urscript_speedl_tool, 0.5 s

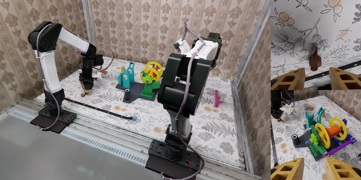R 163 324 658, -57 45 69, 76 -1 64, 28. L -303 552 791, -21 96 -17, 58 -2 -82, 33. Camera 598, 0 58 82, 100 0 0

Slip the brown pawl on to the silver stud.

speedl(in_tool([0.000, 0.000, 0.000, 0.00, 0.00, 0.00]), a=5) # right
rq_move(177) # right
speedl(in_tool([-0.001, -0.001, 0.025, 0.00, -0.01, -0.01]), a=5) # left
rq_move(165) # left
